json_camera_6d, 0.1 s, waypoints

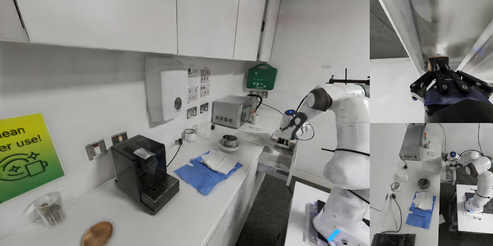R 852 142 1267, 32 64 70, -77 -26 59, 19. Camera 590, -1 -93 -36
{"arm": {"position": [0.852, 0.142, 1.267], "rotation": [-0.558, 0.726, -0.402, -0.765, -0.262, 0.588], "gripper": 0.019}}

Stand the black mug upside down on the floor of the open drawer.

{"arm": {"position": [0.862, 0.159, 1.289], "rotation": [-0.537, 0.747, -0.392, -0.769, -0.242, 0.592], "gripper": 0.000}}
